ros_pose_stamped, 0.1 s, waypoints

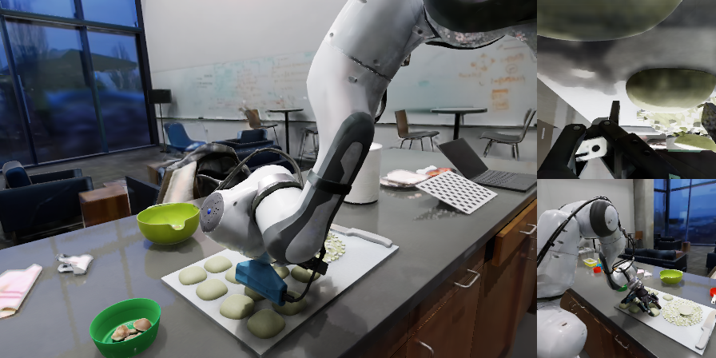R 509 -20 28, 3 -78 -62, 100 4 0, 77. Camera 51 507 429, 73 -64 -26, -67 -74 -4
pose: {position: {x: 0.5085, y: -0.0196, z: 0.0281}, orientation: {x: 0.625, y: 0.649, z: -0.301, w: 0.311}}
gripper: {position: 0.0768}

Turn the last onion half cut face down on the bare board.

pose: {position: {x: 0.5114, y: -0.0199, z: 0.0300}, orientation: {x: 0.622, y: 0.648, z: -0.305, w: 0.316}}
